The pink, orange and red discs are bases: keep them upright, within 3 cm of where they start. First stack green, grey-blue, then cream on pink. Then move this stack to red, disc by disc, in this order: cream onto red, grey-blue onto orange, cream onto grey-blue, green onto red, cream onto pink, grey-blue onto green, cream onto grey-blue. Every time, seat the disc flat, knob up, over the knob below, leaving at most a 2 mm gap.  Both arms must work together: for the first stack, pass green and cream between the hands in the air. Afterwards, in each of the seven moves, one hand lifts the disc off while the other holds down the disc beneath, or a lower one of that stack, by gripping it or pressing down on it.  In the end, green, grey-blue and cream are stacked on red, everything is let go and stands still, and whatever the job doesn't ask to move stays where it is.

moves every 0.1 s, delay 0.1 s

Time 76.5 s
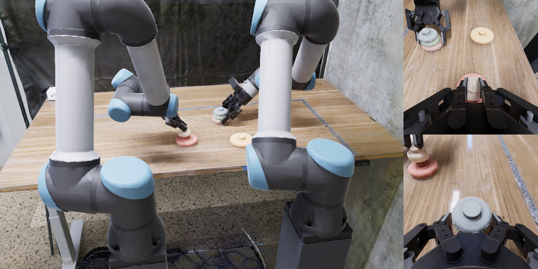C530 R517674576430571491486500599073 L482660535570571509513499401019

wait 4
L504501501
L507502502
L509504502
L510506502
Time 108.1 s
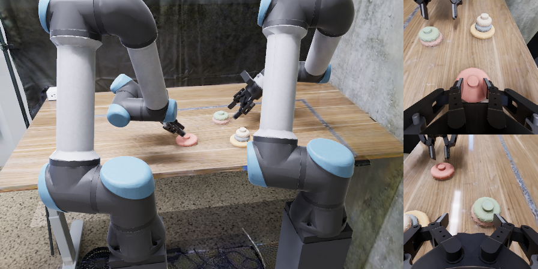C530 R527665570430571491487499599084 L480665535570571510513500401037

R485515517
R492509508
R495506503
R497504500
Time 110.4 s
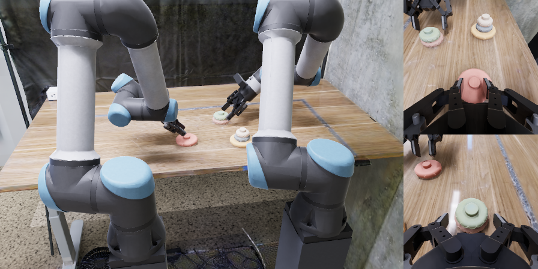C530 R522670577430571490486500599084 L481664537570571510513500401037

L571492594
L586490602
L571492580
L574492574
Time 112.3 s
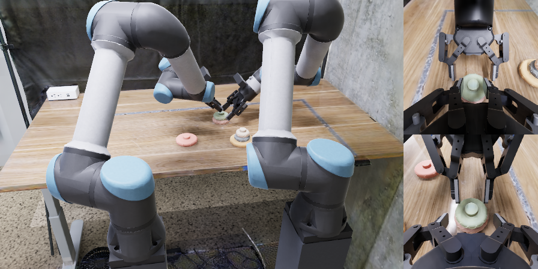C530 R522670577430571491486500599084 L518660576570571509513500401037

R498510499
R497511499
R496510498
R495509497
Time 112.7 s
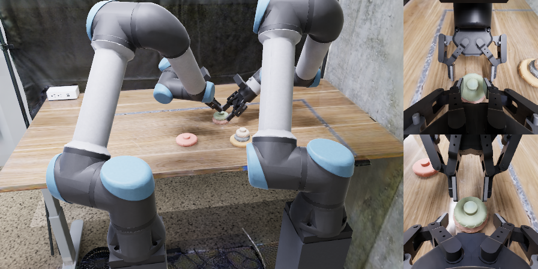C530 R522672577430571491487499599084 L518661576570571509513500401037

R493508497
R493507497
R493506496 L502500501
R493506496 L503500501
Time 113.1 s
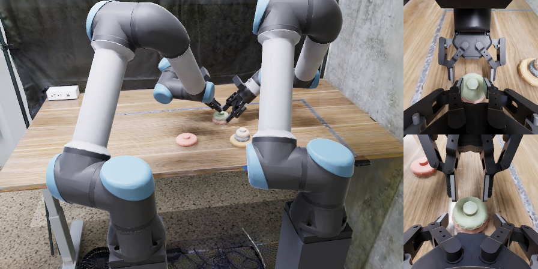C530 R521673577430571491487499599084 L518661576570571509513500401037

R493506496 L505501501
R494505496 L505502501
R494505497 L505503501
R495505497 L505504501
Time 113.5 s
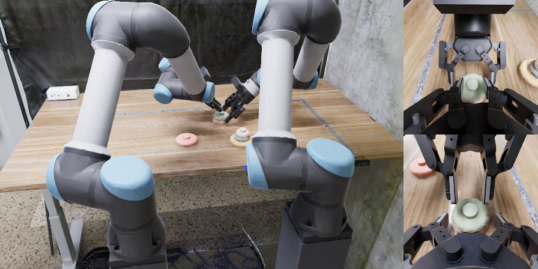C530 R520673577430571491487499599084 L518660576570571510514500401037

R495504497 L505505501
R495504497 L505505501
R496504497 L504505501
R496504497 L504505502
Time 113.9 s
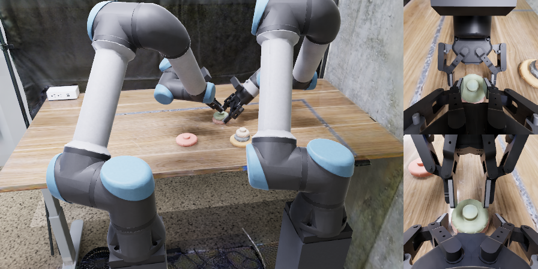C530 R519674577430571491487499599084 L519661576570571510514500401037

R496504497 L504506502
R496504496 L504506502
R495504496 L504506501
R496504496 L503505501
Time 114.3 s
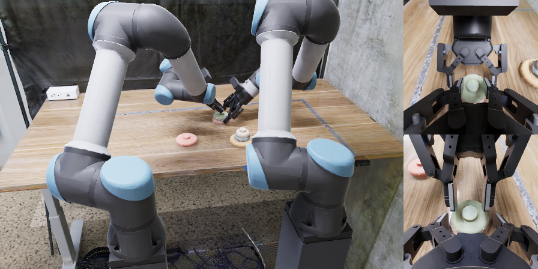C530 R518674577430571491487499599084 L519662576570571510514500401037

R497504497499500500488 L503505501
R498504497499500500488 L503506501
R498503497499500500488 L503506501
R499503497 L504506501
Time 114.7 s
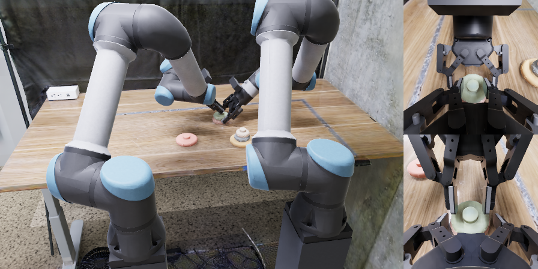C530 R518674577430571491487499599079 L519662576570571510514500401037

R500501497 L503505501
R501499496 L503504501
R501499497 L503503501
R501499497 L503503501
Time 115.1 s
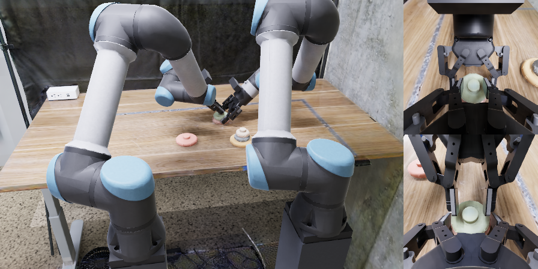C530 R518674576430571491487500599073 L519663576570571510514500401037

R501499498 L503503501
R501499498 L502502501
R501499499
hold
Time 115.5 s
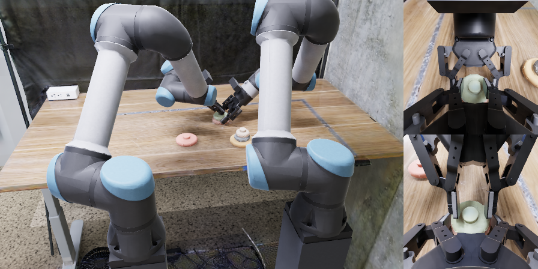C530 R517675576430571491487500599073 L520664577570571509513500401037

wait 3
R500500500
R500501501
R500502501
R500503501
R500503501
R500502500
R500502500
R500502500
R500502500
R500502501
R500502501
R500502501
R500502501 L500500499
R500502501 L500501498
R500502501 L500502497
R500502501 L500502497
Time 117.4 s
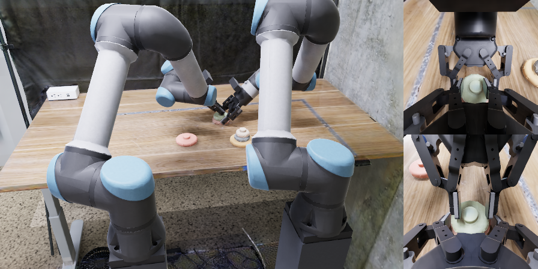C530 R518674575430571490486500599073 L520664577570571509513500401037

R500502501 L501502497
R500502501 L501502497
R500502501 L501502497
R500502501 L501501498500500500463
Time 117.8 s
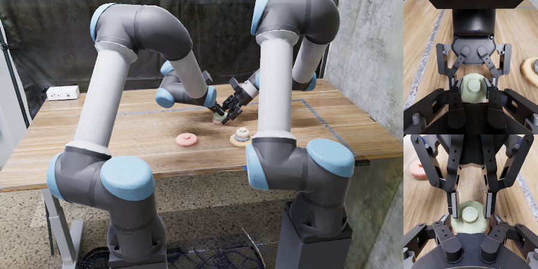C530 R518674575430571490486500599073 L520665576570571509513500401037

R500502501 L502501499500500500463
R500502501 L502500499500500500463
R500502501 L502500500
R500502501 L502500500500500500478
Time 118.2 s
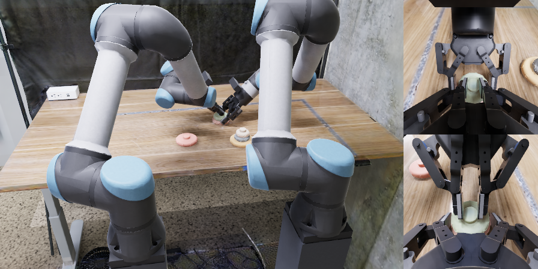C530 R518674575430571490486500599073 L520665575570571509514500401021

R500502501 L502500500500500500481
R500502501 L502500500500500500481
R500502501 L501500500500500500481
R500502501
R500502501
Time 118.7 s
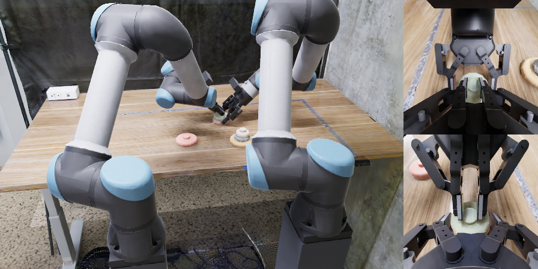C530 R518674575430571490486500599073 L520665575570571509514500401019

R500502501
R500502501 L500494500
R500502501 L500487500
R500502501 L495481498
R500502501 L490476496
R500502501 L486474493
R500502501 L482473492
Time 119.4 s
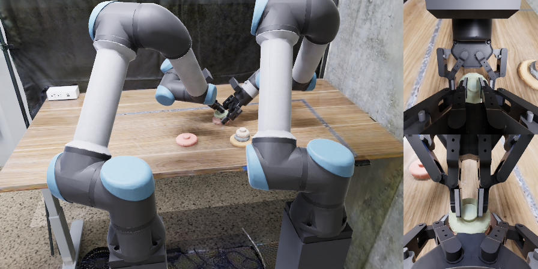C530 R518674575430571490486500599073 L520661575570571509514500401019

R500502501 L485479493
R500502501 L489485495
R500502501 L493491497
R500502501 L495495498
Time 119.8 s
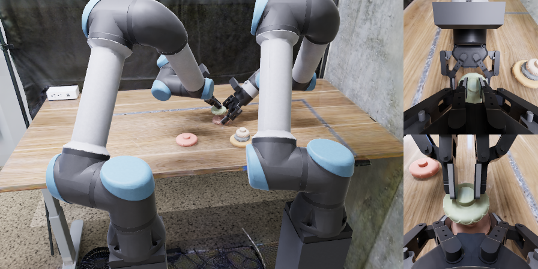C530 R518674575430571490486500599073 L517656573570571509513500401019

R500502501 L497498499
R500502501
R500502501
R500502501
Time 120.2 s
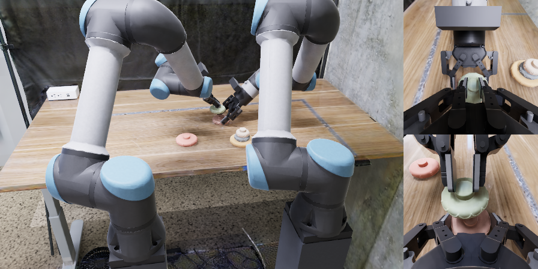C530 R518674575430571490486500599073 L515655573570571509514500401019

R500502501
R500502501
R500502501
R500502501
R500502501
R500502501
R500502501
R500502501
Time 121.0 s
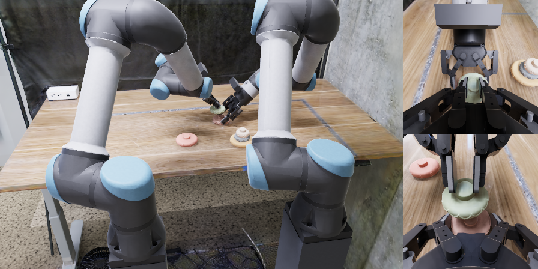C530 R518674575430571490486500599073 L515655573570571509514500401019

R500502501
R500502501 L491500493
R500502501 L469504474
R500502501 L440508446
R500502501 L415511415
R500502501 L426509425
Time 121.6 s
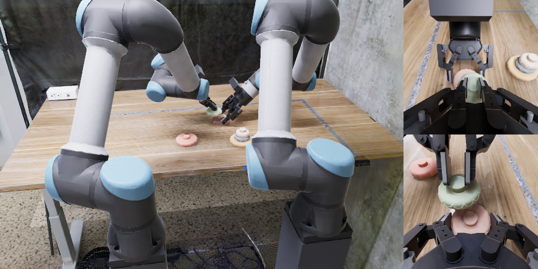C530 R518674575430571490486500599073 L509657568570571509513499401019

R500502501 L421510409
R500502501 L427510406
R500502501 L439508415
R500502501 L456505436
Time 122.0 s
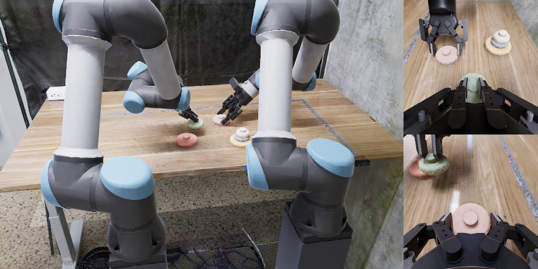C530 R518674575430571490486500599073 L490660548570571509513499401019

R500502501 L473502458
R500502501 L485500477
R500502501 L492499488
R500502501 L496499494
